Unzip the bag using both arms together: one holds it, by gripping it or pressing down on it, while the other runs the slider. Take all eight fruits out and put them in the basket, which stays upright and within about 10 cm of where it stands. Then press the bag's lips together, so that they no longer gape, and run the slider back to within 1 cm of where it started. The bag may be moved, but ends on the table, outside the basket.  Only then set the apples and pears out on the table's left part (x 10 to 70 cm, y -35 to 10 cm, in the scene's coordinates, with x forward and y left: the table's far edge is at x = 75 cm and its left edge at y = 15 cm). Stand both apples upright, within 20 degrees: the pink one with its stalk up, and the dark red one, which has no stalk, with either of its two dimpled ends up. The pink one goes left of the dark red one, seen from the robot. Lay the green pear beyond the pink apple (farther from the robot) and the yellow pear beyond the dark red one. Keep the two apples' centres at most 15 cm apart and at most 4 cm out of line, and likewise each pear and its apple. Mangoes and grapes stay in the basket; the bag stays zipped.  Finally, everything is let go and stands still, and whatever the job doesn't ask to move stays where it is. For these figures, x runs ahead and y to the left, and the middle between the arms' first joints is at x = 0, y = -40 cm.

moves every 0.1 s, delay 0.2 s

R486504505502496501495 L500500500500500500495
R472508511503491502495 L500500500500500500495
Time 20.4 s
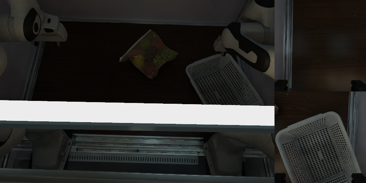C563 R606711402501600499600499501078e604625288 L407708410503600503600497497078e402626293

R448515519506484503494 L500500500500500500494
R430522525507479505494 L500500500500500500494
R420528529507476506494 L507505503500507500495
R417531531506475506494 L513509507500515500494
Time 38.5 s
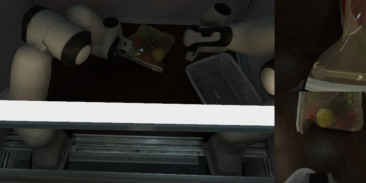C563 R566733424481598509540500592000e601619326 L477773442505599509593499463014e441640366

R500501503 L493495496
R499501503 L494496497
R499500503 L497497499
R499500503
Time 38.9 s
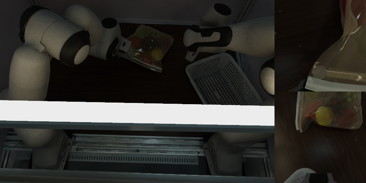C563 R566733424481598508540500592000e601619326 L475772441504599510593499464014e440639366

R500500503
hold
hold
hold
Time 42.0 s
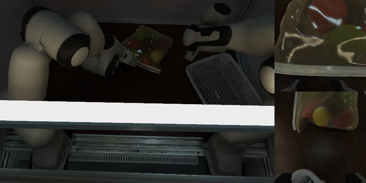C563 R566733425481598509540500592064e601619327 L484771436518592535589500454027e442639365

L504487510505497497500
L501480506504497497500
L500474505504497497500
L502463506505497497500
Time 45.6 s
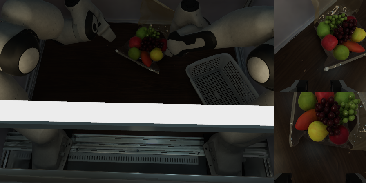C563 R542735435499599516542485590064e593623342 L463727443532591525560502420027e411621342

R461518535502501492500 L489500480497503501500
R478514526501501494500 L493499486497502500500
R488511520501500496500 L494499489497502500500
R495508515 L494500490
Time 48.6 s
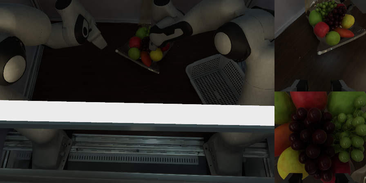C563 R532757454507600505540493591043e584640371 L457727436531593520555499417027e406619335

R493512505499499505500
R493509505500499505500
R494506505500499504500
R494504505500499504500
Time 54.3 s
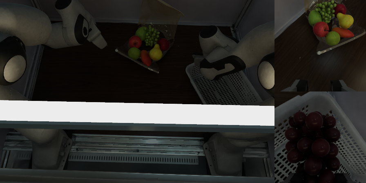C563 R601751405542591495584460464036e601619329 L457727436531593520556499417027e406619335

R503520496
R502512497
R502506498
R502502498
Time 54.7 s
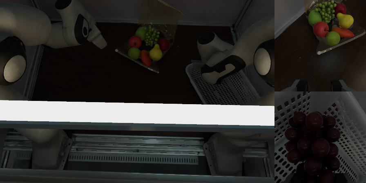C563 R602758404542591494584459464036e601620337 L457727436531593520556499417027e406619335

R502500498
R502499497
R503499497
R502499497
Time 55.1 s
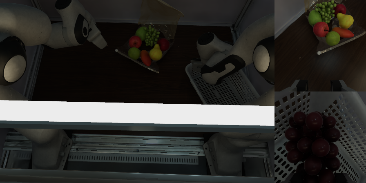C563 R601759404542591495584459464036e601621338 L457727436531593520556499417027e406619335

R502500496
R502500496
R501499496
R501499497
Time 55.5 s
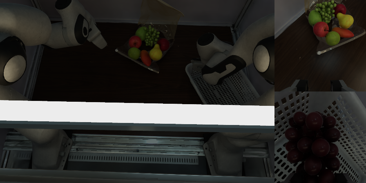C563 R602759404542591496583460463036e601621338 L457727436531593520556499417027e406619335

R501498498
R501497499
R501497500
R500497500
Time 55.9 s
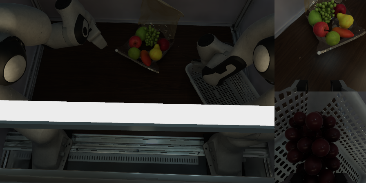C563 R602759403542591495583460463036e601620338 L457728436531593520556499417027e406619335

hold
hold
hold
hold
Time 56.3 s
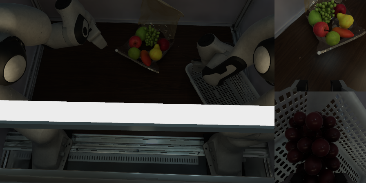C563 R602759403542591496583460462036e601620337 L457727436531593520556499417027e406619335

hold
hold
R500501500499500500522
R500501500499500500522
R500501500499500500515
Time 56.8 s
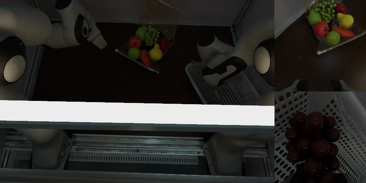C563 R602759403542591496583460462042e601620337 L457728436531593520556499417027e406619335

hold
hold
hold
hold
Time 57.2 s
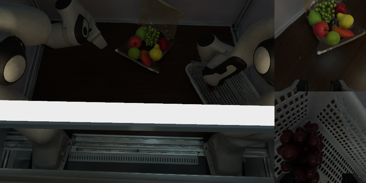C563 R602759403542591496583460462055e601620337 L457728436531593520556499417027e406619335

hold
R496485500
R492469501
R479448506499494500500
R466432511500487499500
R445440518500476498500
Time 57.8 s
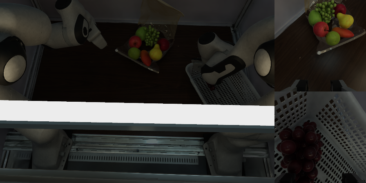C563 R601754404541591494584459464055e601620332 L457728436531593520556499417027e406619335

R431454524500467498500
R421475529498462497500
R417490533496461497500
R416499538495460496500
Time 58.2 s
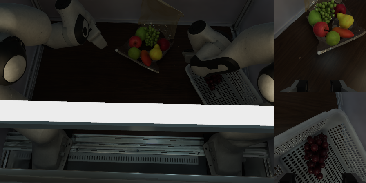C563 R583738411543590507590458490055e598619323 L457728436531593520556499417027e406619335

R416505543496459495500
R417509550496458495500
R418512555496457495500
R425515567497457495500
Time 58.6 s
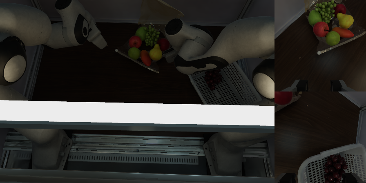C563 R559735420540589523584454529055e595620332 L457728436531593520556499417027e406619335

R431519576498457495500
R441521580499459496500
R449523581499461496500
R460521568499469497500
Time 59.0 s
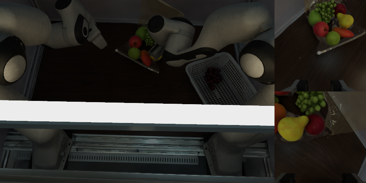C563 R540737439532587537560451563055e590625349 L457728436531593520556499417027e406619335

R469518556500476498500
R478513537501485500500
R485508523501491500500
R489504514501495501500
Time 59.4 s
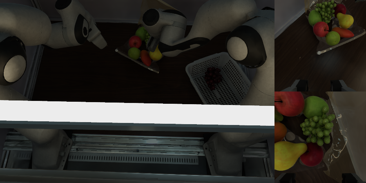C563 R532742455524587543540451577055e588632362 L457728436531593520556499417027e406619335

R492501509502497501500
R493500508502497501500
R494501507502498501500
R495502505
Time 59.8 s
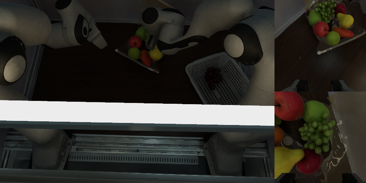C563 R531743457523587544538451579055e587634365 L457728436531593520556499417027e406619335

R496503504
R498502502
hold
hold
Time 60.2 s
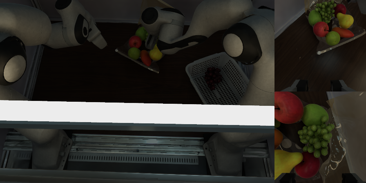C563 R530743458522587545536450579055e587635366 L457728436531593520556499417027e406619335

hold
hold
hold
hold
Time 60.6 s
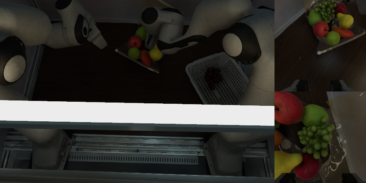C563 R530743458522587545537450579055e587635366 L457728436531593520556499417027e406619335

hold
hold
R500511508500500500495
R500523516500500500495
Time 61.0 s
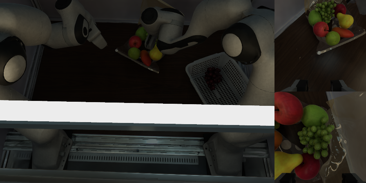C563 R530743458522587545537450578055e587636367 L457728436531593520556499417027e406619335

R500534522500500500493
R500543526
R500539523
R499532519
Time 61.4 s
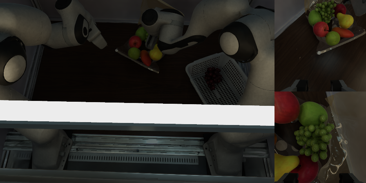C563 R531749462523586546537449578042e586639370 L457728436531593520556499417027e406619335

R498522515
R497515512
R498512510
R498512510
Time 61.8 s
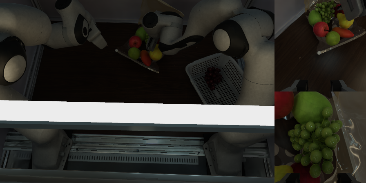C563 R532758466523587545537450578044e585644376 L457728436531593520556499417027e406619335

R498509507
R498507506
R497504504
R497502503
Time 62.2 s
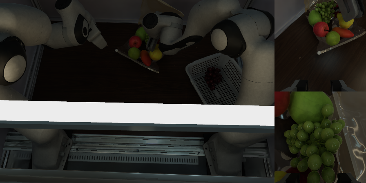C563 R533760468523586545537450578044e584646378 L457728436531593520556499417027e406619335

R497501503
R498501503
R498502502
R499502501
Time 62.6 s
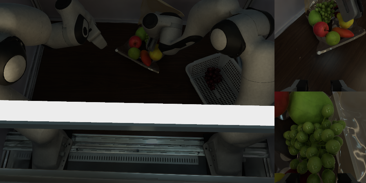C563 R532761468522586545537450578044e584647378 L457728436531593520556499417027e406619335

hold
hold
hold
hold
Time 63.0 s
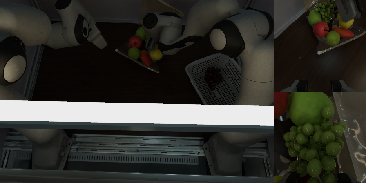C563 R532761469522587545537450578044e584647379 L457728436531593520556499417027e406619335

hold
R500499500500500500495
R500499500500500500495
R500499500500500500490
R500500500500500500490
R500500500500500500495
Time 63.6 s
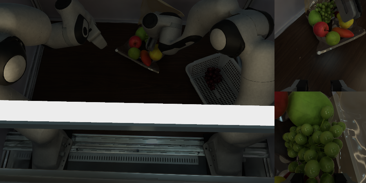C563 R532761469522587545537450578035e584647379 L457727436531593520556499417027e406619335

R500500499499500500490
R500500499499500500495
R501500499499500500495
R501500499499500500495
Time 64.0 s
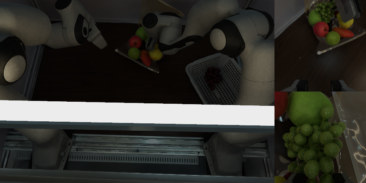C563 R532761469522587545537450578032e584647379 L457727436531593520556499417027e406619335

R500500499499500500505
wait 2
R499488497
R498476494
R495463488
R494451481
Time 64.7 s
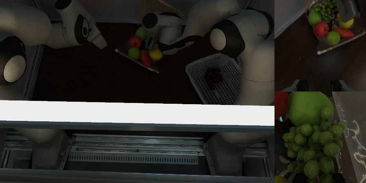C563 R531760469521587545537450578032e584646378 L457727436531593520556499417027e406619335

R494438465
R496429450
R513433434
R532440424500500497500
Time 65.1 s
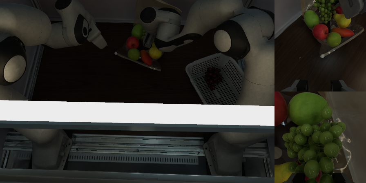C563 R526747464519587545538451579032e585639370 L457727436531593520556499417027e406619335

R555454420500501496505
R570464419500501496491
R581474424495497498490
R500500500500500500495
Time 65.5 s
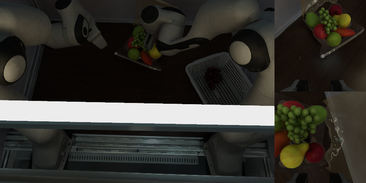C563 R532732446521587545537451579009e589627353 L457727436531593520556499417027e406619335

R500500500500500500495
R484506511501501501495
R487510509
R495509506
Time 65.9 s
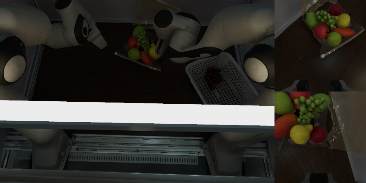C563 R538728439519588544536452580000e593622341 L457727436531593520556499417027e406619335

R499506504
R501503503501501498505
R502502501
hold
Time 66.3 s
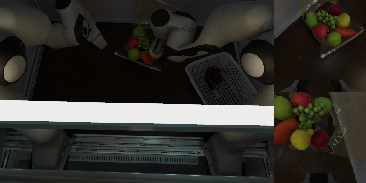C563 R536730441519588544537453580000e592623345 L457727436531593520556499417027e406619335

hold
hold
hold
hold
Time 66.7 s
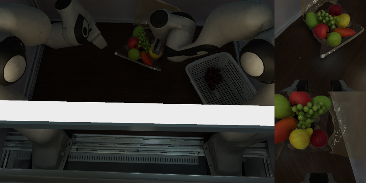C563 R536730441520588544537452580000e592624345 L457727436531593520556499417027e406619335

R497502502499506504540
R494505504499511508540
R488510507499520514540
R483514509498526519540
R478517511497531523530
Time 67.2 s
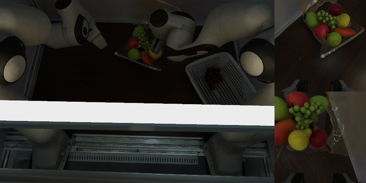C563 R536731442520588543546453575048e591624347 L457727436531593520556499417027e406619335

R476519513497533526514
R475519514497533527500
R475519514497534527500
R476519515497534527500
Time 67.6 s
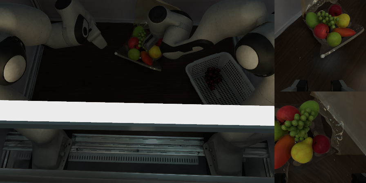C563 R530735445513592538577467555078e590627353 L457727436531593520556499417027e406619335

R475518515498534527500
R475517515498534527500
R474517514498534526500
R474517514498534526500
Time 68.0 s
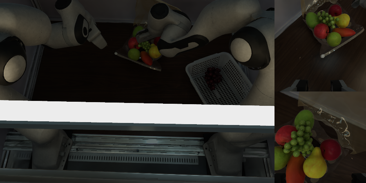C563 R525740449501594534596490524078e589631360 L457727436531593520556499417027e406619335

R473516514498534526500
R476514513499531524500
R478512513499528521500
R483508510499521516500
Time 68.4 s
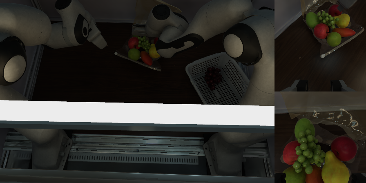C563 R519745453490593535599514490078e587635365 L457727436531593520556499417027e406619335

R486505509500516513500
R490501507500509509500
R493498505501505506500
R494497504501503504500
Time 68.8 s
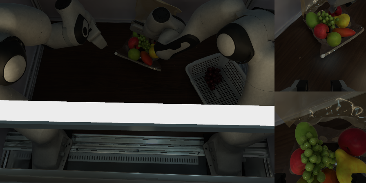C563 R516749455486592537593525472078e584637368 L457727436531593520556499417027e406619335

R495496503501502503500
R495496503501501503500
R496497502501501503500
R497497502
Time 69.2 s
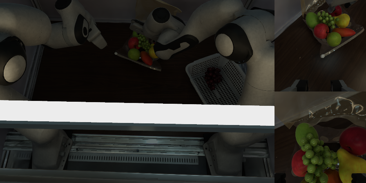C563 R515748455485592537592527470078e583638368 L457727436531593520556499417027e406619335

R498498501
hold
hold
hold
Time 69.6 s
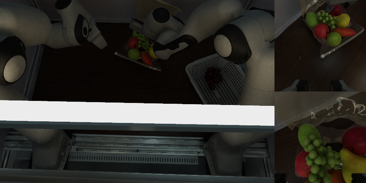C563 R514748456483591538591529469078e583638368 L457727436531593520556499417027e406619335

hold
R497505504497495494495
R493509507495492488495
R489514510492489483490
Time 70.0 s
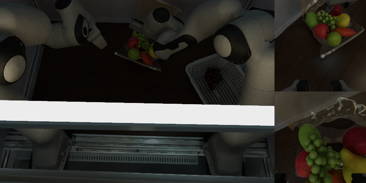C563 R514748456484591538591528471072e582638369 L457727436531593520556499417027e406619335

R486517513491488482490
R488517513492491486490
R491516512494494490490
R494516511496497494490
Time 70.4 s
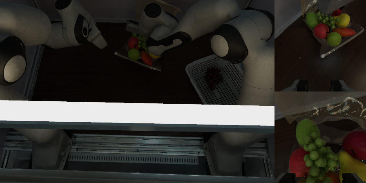C563 R511751458495595530597511480058e580642371 L457727436531593520556499417027e406619335

R496515509497498496505
R497514507498499497500
R498513506
R499512505
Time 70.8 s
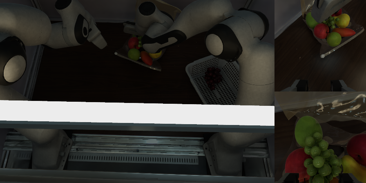C563 R510756461498596527598507483044e578646375 L457727436531593520556499417027e406619335

R499512506
R500508505
R500505505
R500502504
